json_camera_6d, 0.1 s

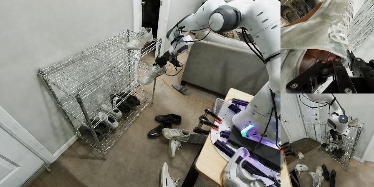R 129 -243 1176, -71 46 53, -67 -21 -71, 17. Camera 650, 1 -72 -69
{"arm": {"position": [0.129, -0.243, 1.176], "rotation": [0.217, 0.864, -0.454, -0.668, -0.208, -0.714], "gripper": 0.017}}

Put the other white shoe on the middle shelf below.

{"arm": {"position": [0.094, -0.258, 1.210], "rotation": [0.178, 0.861, -0.476, -0.622, -0.277, -0.733], "gripper": 0.000}}
